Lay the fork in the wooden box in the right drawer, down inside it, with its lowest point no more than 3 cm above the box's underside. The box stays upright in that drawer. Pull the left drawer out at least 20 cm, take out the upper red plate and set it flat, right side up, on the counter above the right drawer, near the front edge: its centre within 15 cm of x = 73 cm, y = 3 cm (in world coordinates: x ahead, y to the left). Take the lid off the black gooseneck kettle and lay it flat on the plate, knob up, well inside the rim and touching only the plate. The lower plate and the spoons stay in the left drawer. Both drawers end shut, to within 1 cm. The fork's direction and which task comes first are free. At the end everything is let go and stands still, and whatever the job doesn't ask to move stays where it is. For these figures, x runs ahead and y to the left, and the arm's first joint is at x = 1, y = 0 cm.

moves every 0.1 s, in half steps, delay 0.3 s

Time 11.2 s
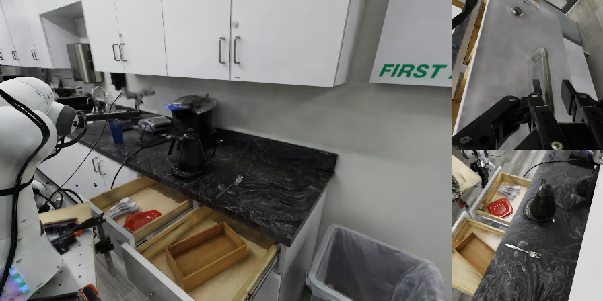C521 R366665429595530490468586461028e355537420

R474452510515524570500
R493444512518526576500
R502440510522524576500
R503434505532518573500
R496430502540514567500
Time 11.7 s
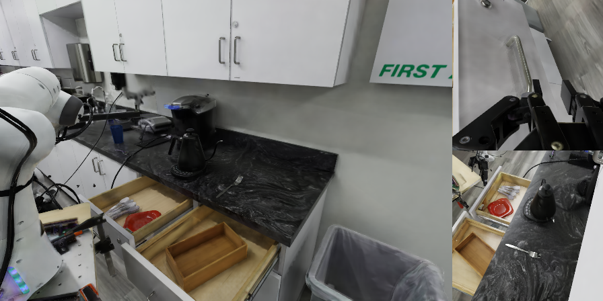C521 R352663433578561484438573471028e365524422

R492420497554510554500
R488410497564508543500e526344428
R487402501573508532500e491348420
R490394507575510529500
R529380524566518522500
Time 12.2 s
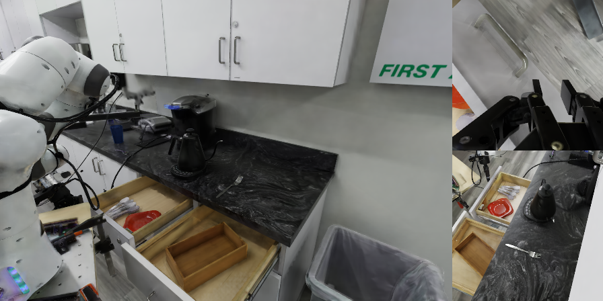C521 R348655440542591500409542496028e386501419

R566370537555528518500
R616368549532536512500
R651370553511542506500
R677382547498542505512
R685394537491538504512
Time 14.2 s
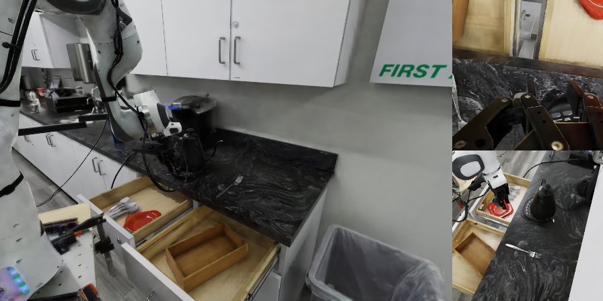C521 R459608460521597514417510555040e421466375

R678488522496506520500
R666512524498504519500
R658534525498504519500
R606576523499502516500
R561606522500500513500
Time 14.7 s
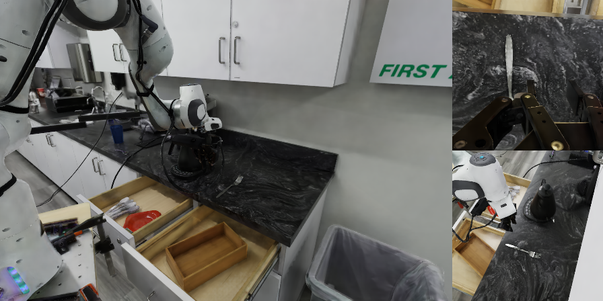C521 R494604461515598512419505559040e436475372

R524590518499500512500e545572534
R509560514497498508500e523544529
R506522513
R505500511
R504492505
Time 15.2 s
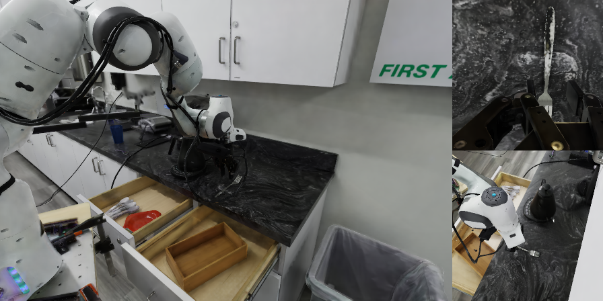C521 R504618462508599511420500560040e446486373

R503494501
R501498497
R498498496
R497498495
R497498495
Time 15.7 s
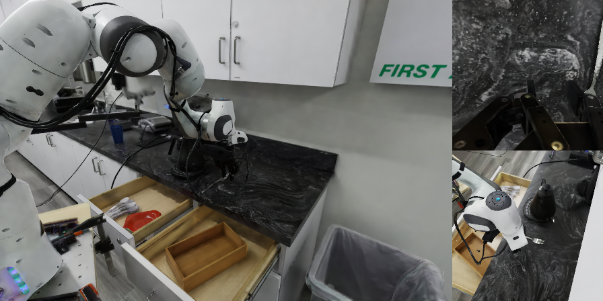C521 R505618465508599512420499560040e447489375

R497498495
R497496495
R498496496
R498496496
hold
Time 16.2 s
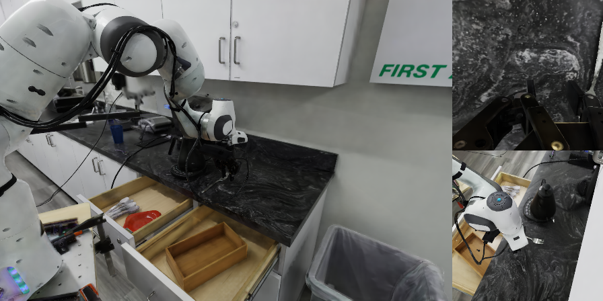C521 R505618464508599511420499559040e447489375

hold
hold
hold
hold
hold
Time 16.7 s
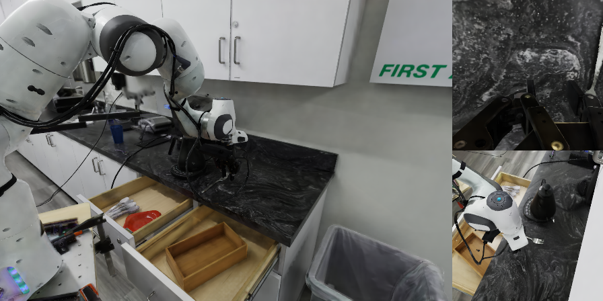C521 R505618464508599511420500559040e447488375

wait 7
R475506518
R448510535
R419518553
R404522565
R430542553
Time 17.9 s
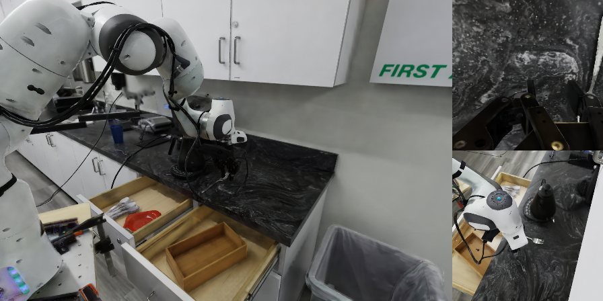C521 R502618465507599510419500559040e446488377

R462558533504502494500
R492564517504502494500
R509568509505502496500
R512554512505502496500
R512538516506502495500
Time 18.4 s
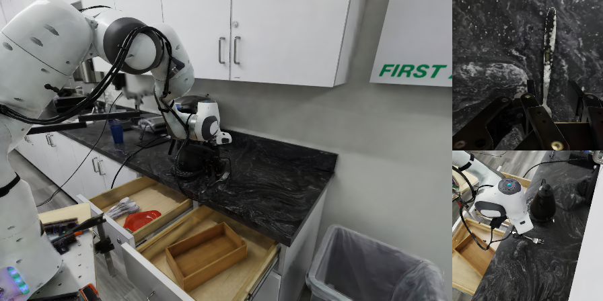C521 R488625472506599509419500559040e443489383

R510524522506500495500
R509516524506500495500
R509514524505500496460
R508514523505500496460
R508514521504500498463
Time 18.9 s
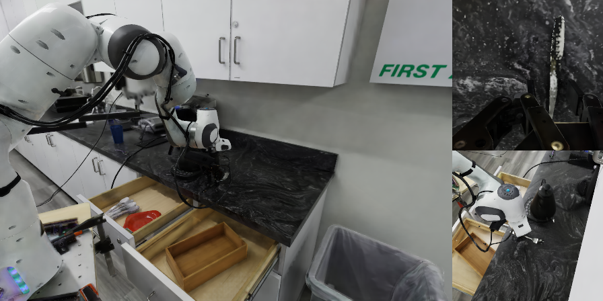C521 R489629471507599509419500559040e444492384

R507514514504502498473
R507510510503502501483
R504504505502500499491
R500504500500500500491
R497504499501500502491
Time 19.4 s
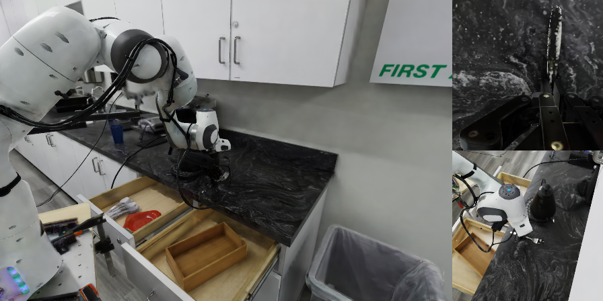C521 R490630473509599511420500560008e445493385

R496504497
R496504497
R496504497
R496504497
R496486497
R496468497
R496440497
R496412497
R497398493
R494392483494498501491
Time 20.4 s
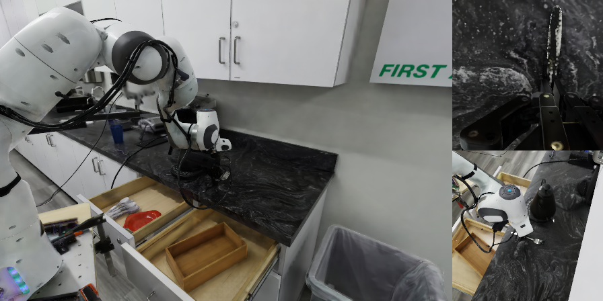C521 R490629474509599512420500560008e445493384

R489416476492496502491
R482442471492496502491
R479464470493496503491
R479474470491496504491
R483476473493496503491
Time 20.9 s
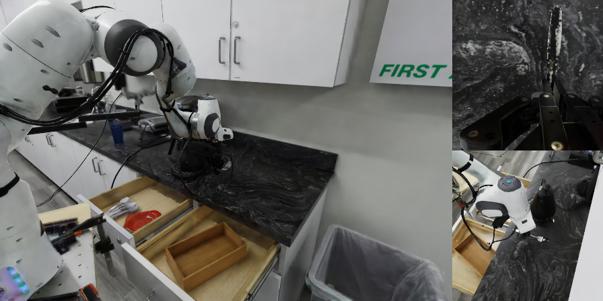C521 R492617477510598514421499561008e443488381

R484474475493496503491
R487474477495496503491
R492478484
R495486489
R498496496
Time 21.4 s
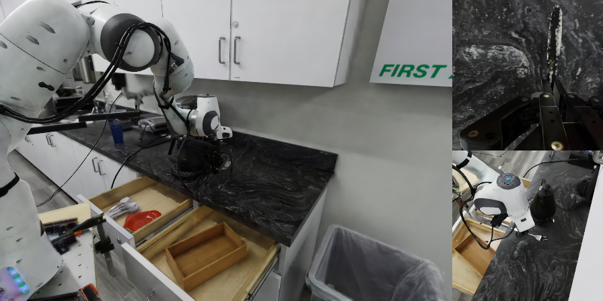C521 R490615475508599512420499560008e442486380

hold
R502506504
R503506505
R503506505
R503504505
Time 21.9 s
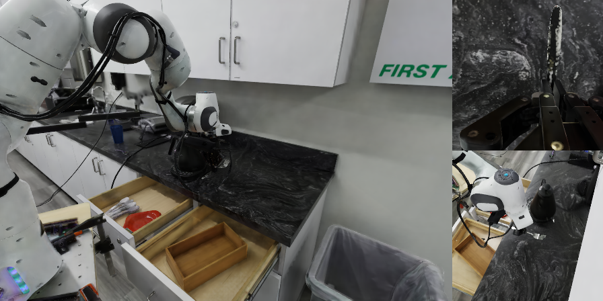C521 R489613473508599511419500559008e440483379

R503504505
R503504505
R503504505
R503504505
R503504507
R505502506
R505502506
R505500506
R503500505
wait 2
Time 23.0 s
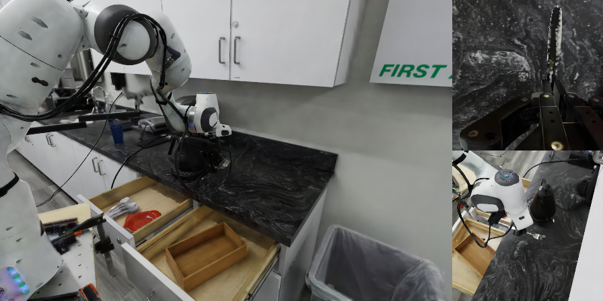C521 R490614473508599511419500559008e441484379

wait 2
R496504469500504500492
R494510436500508500492
R490516385500514500492
R486518343499520498492
R481512313498524496492
R475506300498526496492
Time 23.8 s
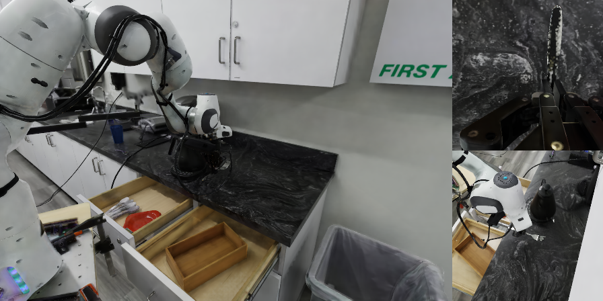C521 R490617467507599511421498561008e441482376

R468500296497526495492
R465498298497526495492
R464500300497526495492
R463504303497526495492
R465524322497524495492
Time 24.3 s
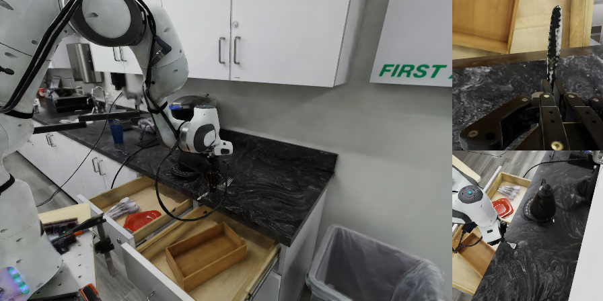C521 R490622438507599511429498571008e440476367

R465546340498522496492
R468576385499518498492
R471600425501514497492
R476620467502508499492
R480634494
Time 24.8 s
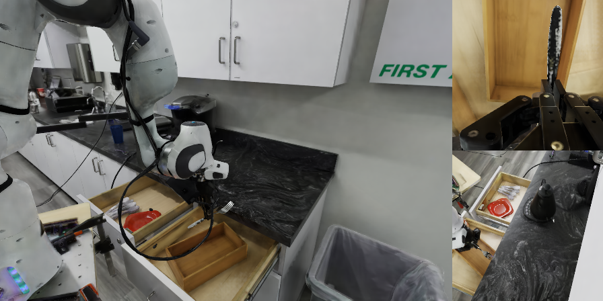C521 R487630405511599508439500579008e439474363

R489636505
R501636506
R506610504
R510584502
R510560502
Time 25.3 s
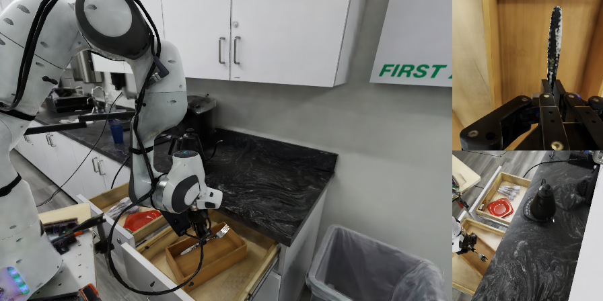C521 R483652400510599508440500580008e446488376

R510544502501506497492
R507526501501506497492
R505512502501506497492
R503502501502506499492
R502498499502506499492
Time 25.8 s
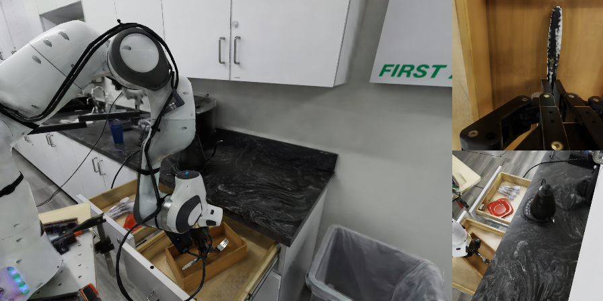C521 R483665400510599508440500580008e450501384

R502496499502506499522
R499496498502506499522
R499498498502506499521
R496498497500504500512
R495500498
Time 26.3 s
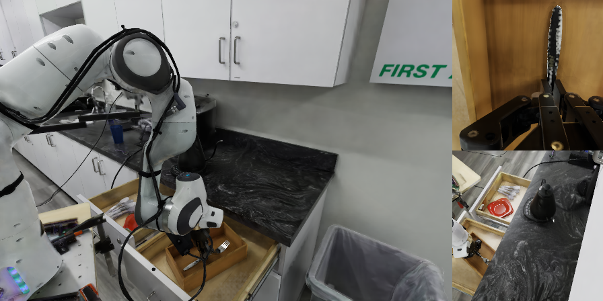C521 R484665401511599508441500581023e450503385

R493500499
R495500498
R495498498
R496498497
hold
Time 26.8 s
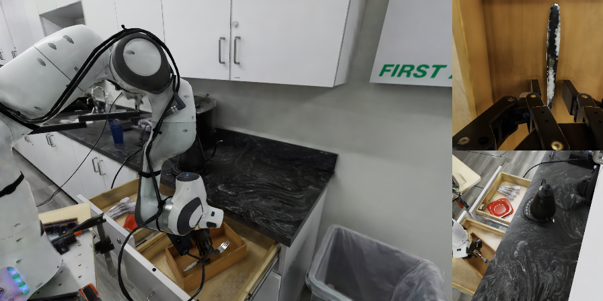C521 R484665401511599508442500582030e450503385

hold
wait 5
R500462500
R500426500
R487376506500500500514
R474334510496502502514
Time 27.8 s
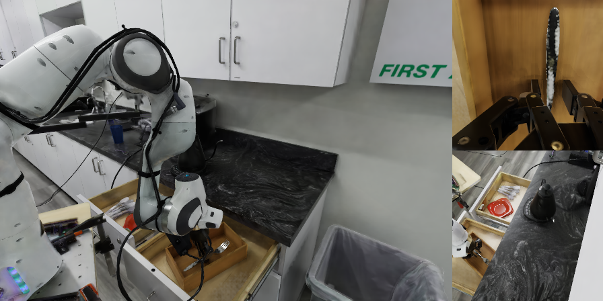C521 R484665401511599508442500582030e449500384

R428344529491506504511
R387366546486510504500
R350410566482514504500
R330448580480518505500
R332472590478522504500
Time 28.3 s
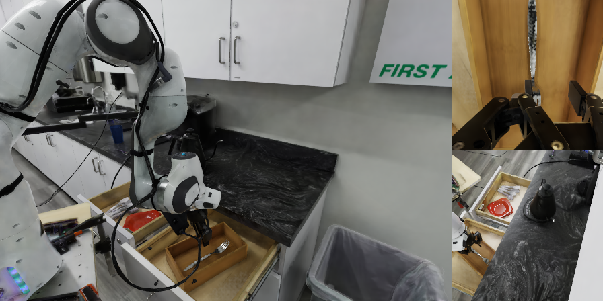C521 R479644407512599509444499583044e439485381

R344484591477524502500
R361486594477526502500
R369488601477528502500
R376490609477530502500e427498537
R381492618476530500500
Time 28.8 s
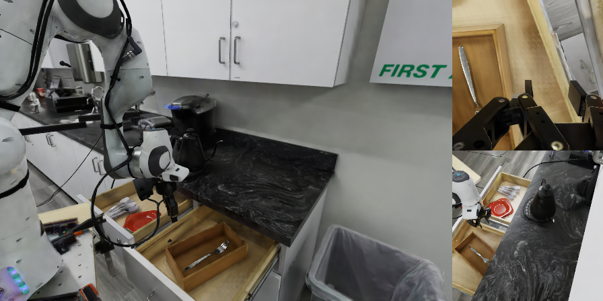C521 R446639426509600497454507588044e417474391

R385508613480524500500
R388528610483520501500
R405554589487514501500
R422574574487510501500
R453564546489508501500
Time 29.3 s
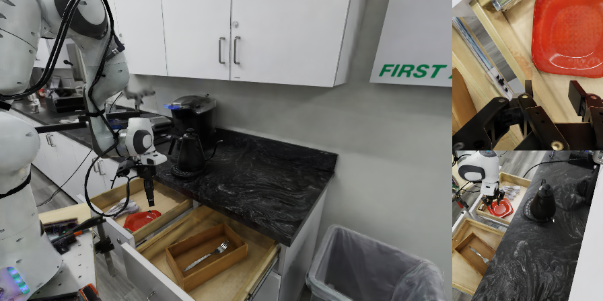C521 R421637447507599486467515593044e404475399

R478548528492506502500
R494526516494506501500
R502512510494504501500
R502504508494504501500
R501504506494504501500
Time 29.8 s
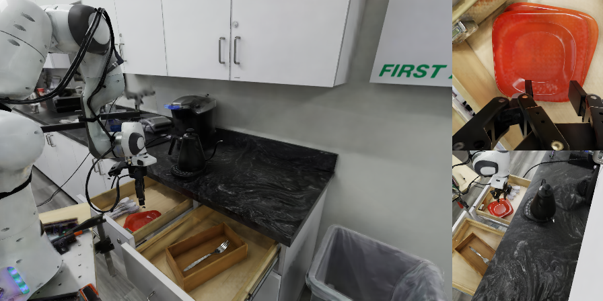C521 R411645455507598483470518594044e399482407

R500504504
R497506504
R496506500
R497504499
hold
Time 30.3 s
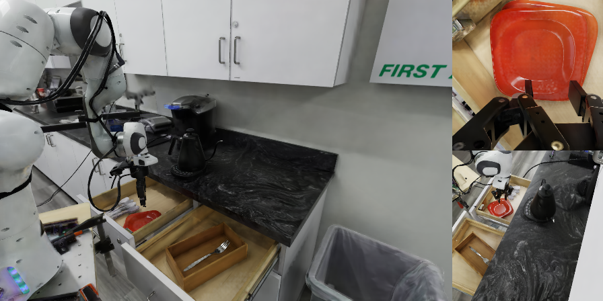C521 R412645456507598481472520594044e399483408

hold
hold
hold
hold
hold
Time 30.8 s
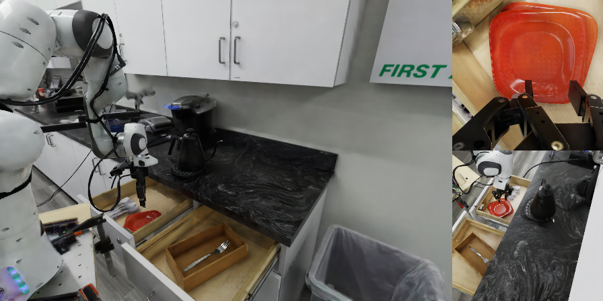C521 R411646456506598480472521594044e400484408

R494522501500498500460
R488546503498498501460
R483572506497498499462
R481592511497496499472
R484596512498496496481
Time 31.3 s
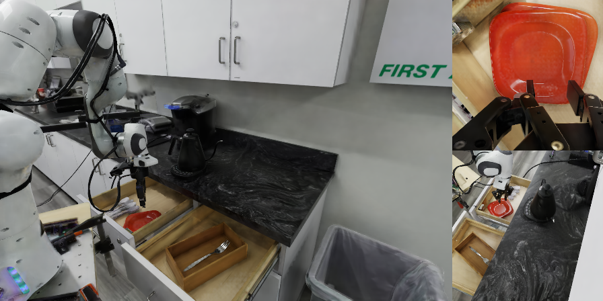C521 R411647455506598480472521594031e400486410

R487594515501498497491
R496582515
R504570514505498496500
R508548512506498495500
R510530513506498495497
